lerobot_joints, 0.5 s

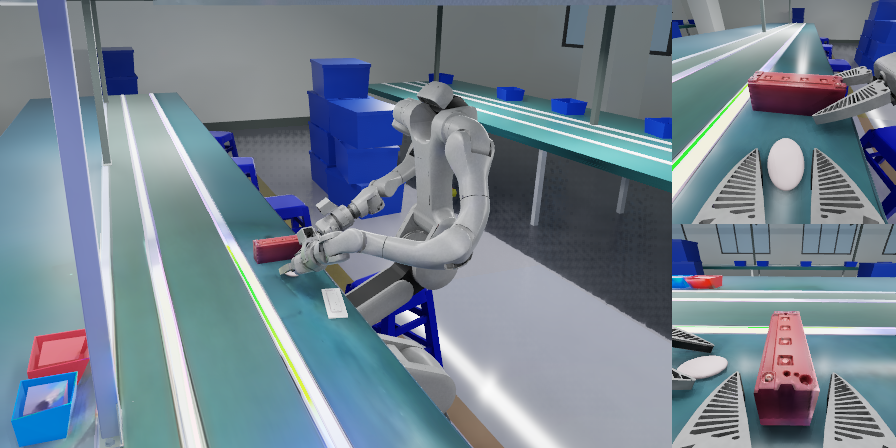R joints -142 -37 0 -139 32 -10 -28, 391 -255 26, 89 1 -45, 1 -100 0, 112. L joints 69 37 41 -108 -17 29 -43, 435 -111 18, 14 -83 -53, -98 -17 1, 68. Camera 905 1630 832, -32 -88 -34, -94 34 0
{"right_j1.pos": -142.3, "right_j2.pos": -37.4, "right_j3.pos": -0.2, "right_j4.pos": -139.2, "right_j5.pos": 31.8, "right_j6.pos": -10.2, "right_j7.pos": -27.9, "right_grip.pos": 94, "left_j1.pos": 68.9, "left_j2.pos": 37.0, "left_j3.pos": 40.6, "left_j4.pos": -108.1, "left_j5.pos": -16.6, "left_j6.pos": 29.0, "left_j7.pos": -43.5, "left_grip.pos": 57}

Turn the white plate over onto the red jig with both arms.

{"right_j1.pos": -145.5, "right_j2.pos": -37.7, "right_j3.pos": 1.9, "right_j4.pos": -142.8, "right_j5.pos": 32.3, "right_j6.pos": -11.1, "right_j7.pos": -28.5, "right_grip.pos": 95, "left_j1.pos": 69.3, "left_j2.pos": 40.0, "left_j3.pos": 37.3, "left_j4.pos": -113.6, "left_j5.pos": -18.6, "left_j6.pos": 32.5, "left_j7.pos": -44.5, "left_grip.pos": 58}
